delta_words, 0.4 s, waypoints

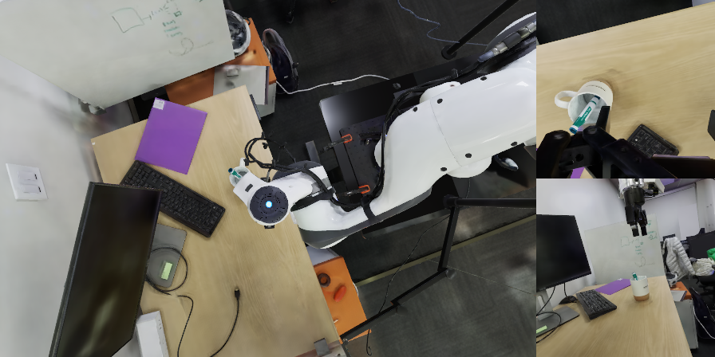R -2 813 -2, 0 100 1, 9 1 -100, 88. Camera 1126, 0 100 9, 100 0 0

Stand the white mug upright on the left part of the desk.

R left 95 down 112 away 56 tipnear 1 cw 11
